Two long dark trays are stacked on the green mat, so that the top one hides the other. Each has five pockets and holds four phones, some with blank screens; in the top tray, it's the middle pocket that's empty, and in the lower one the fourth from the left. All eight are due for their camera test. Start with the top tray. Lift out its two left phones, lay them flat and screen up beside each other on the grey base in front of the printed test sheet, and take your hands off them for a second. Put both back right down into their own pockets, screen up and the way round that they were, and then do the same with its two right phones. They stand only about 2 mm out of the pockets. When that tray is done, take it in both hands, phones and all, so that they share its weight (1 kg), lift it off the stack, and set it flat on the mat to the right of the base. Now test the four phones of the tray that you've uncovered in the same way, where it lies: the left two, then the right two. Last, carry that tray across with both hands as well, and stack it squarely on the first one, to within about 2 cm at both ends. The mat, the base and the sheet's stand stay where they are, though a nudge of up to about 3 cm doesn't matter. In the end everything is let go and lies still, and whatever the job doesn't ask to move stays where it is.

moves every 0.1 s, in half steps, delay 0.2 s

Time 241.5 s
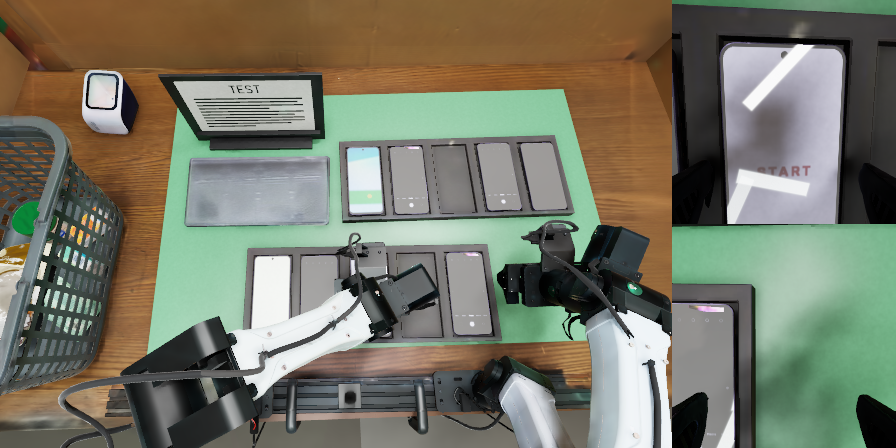C572 R593680280496595530600503505088 L516686276505594534600494502088

hold
hold
hold
hold
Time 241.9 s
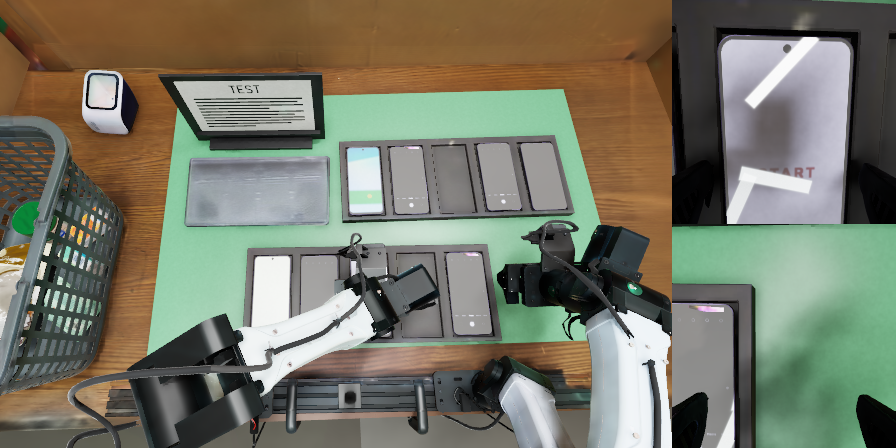C572 R593680280496595530600503505088 L516687275504594533600495502088

hold
L506488502501500496500
L512474504503500492500
L510452503502500494500
L505434503501500498500
L504424508505498496500
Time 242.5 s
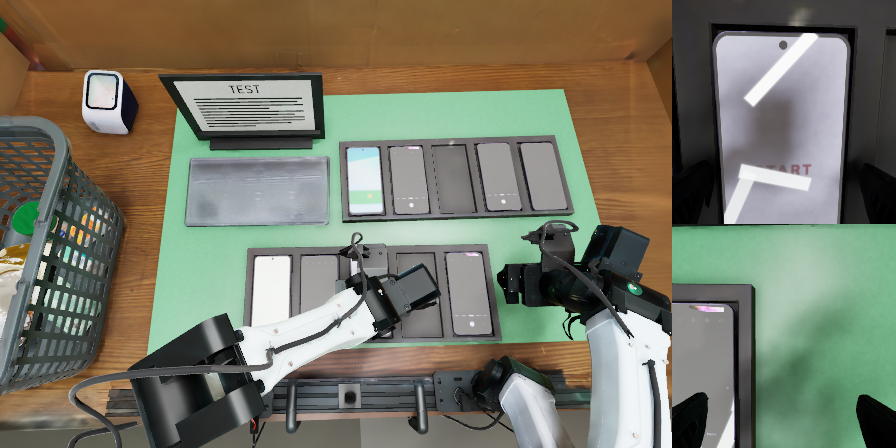C572 R593680280496595530600503505088 L516687275504595532600495502088

L506420509507498493500
L476436510510498490500
L446454511508498489500
L416470504506500492500
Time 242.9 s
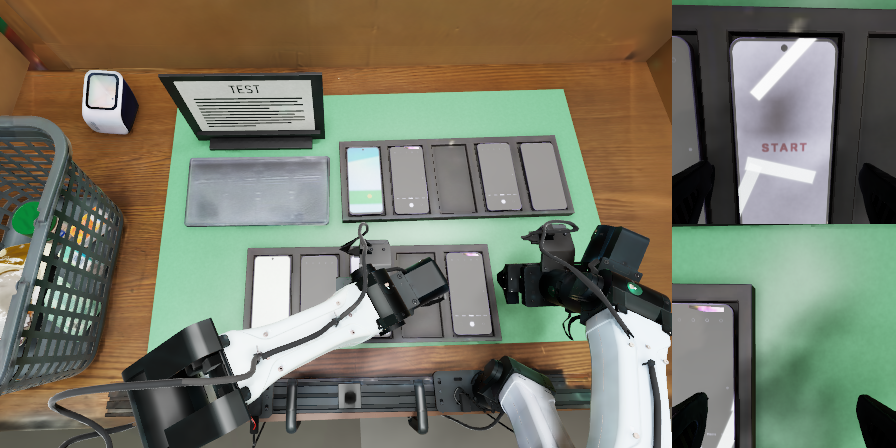C572 R593680280496595530600503505088 L516679274502596529600497502088

L402486507503500495500
L403492505503502495500
L404494503502504494500
L404494501503504495506
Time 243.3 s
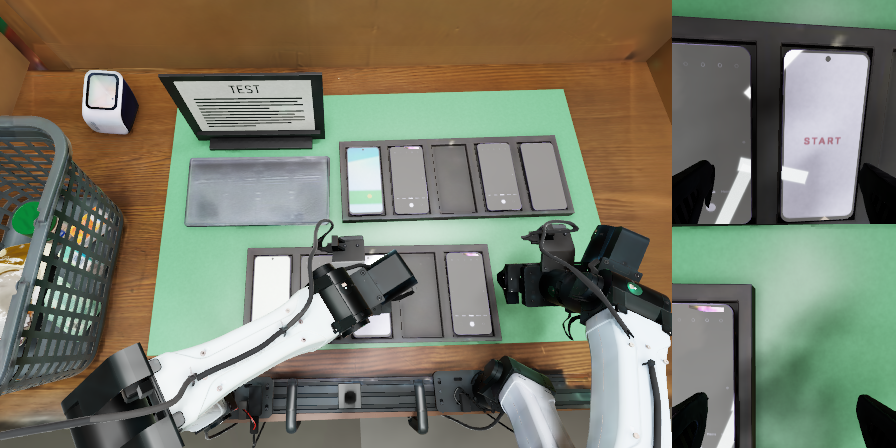C572 R593680280496595530600503505088 L504675274506595530600492504088

L407496500503506495506
L408498499503506495500
R476502493495500507500 L407500496502508497500
R452504485492500514500 L407502493500508497500
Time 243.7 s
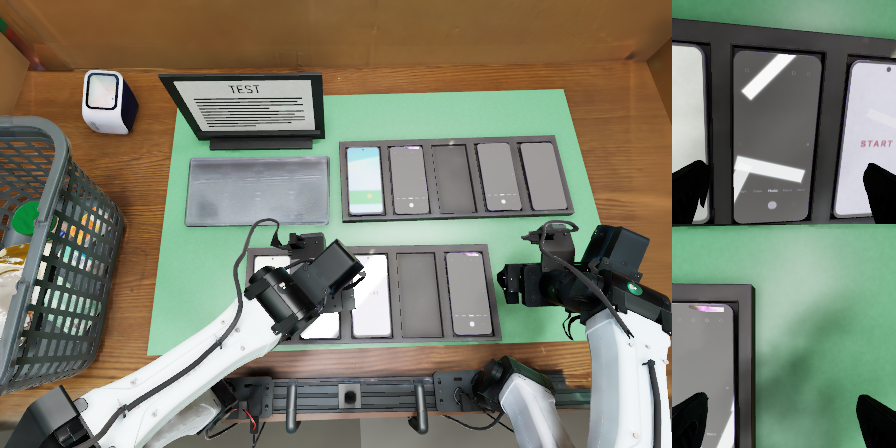C572 R593680280496595530600503505088 L489674275509595529599488507093

R432504481491500520500 L406504490500510497500
R448500490497502515500 L438504490500512500500
R448510490496502517500 L442514488500514500500
R443522487493502520500 L436524489501512498500
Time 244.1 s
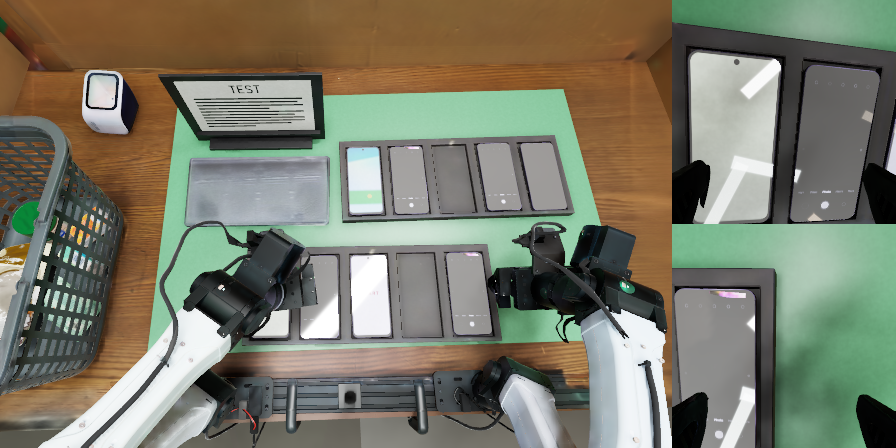C572 R588681277491596525600508506088 L474674276511595529599485509093

R436530479491502523500 L426528490501508498500
R447530477491502520500 L451518490503512500500
R464538482494502515507 L479528492503514500500
R475544487496502512507 L493538493503512500500
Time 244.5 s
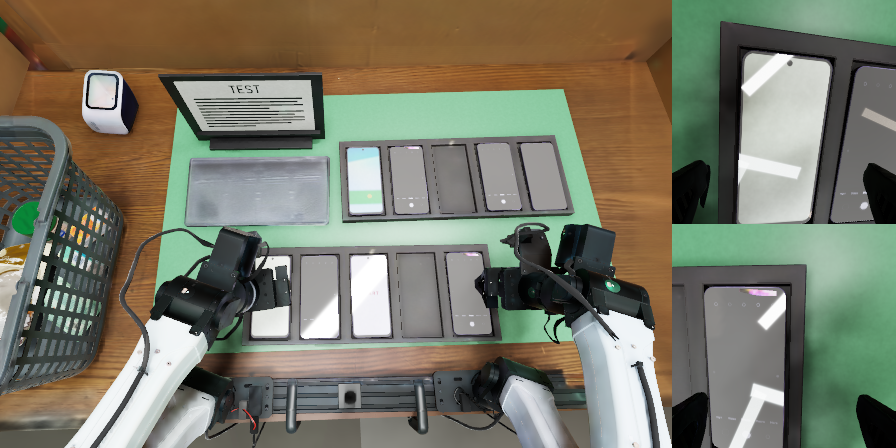C572 R582682276485596523599514505088 L464676275513595527598484509093

R478550487496500509500 L494544491502506501500
R479540485494498508500 L493536490
R480538483494498508500 L491530489
R480536486494498508500 L491528491
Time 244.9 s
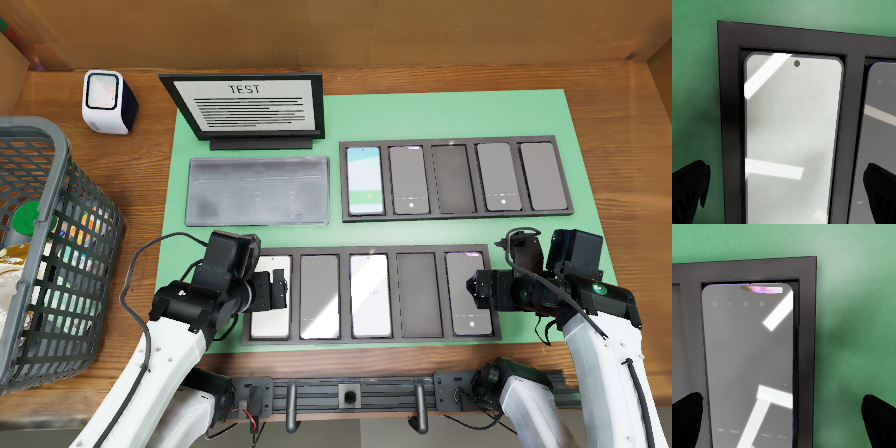C572 R580687276484596524599516504094 L463681276516595528598482504093

R479538485494498508500 L491528491
R480536483494498508500 L490528490
R480536483494498508500 L491528491
R480534483494498508500 L491528491
